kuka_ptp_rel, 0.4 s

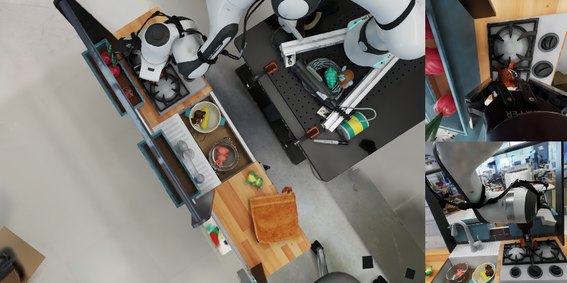R joints -50 68 23 -82 -33 155 -103, 647 -347 77, 21 -2 -98, -98 2 -22, 36. Camera 627 10 1473, -2 -1 -100, -84 55 1

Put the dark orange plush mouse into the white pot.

PTP_REL {A1 -0.20, A2 -1.05, A3 0.10, A4 -0.99, A5 0.29, A6 -0.07, A7 -0.02}
GRIP(0.0)
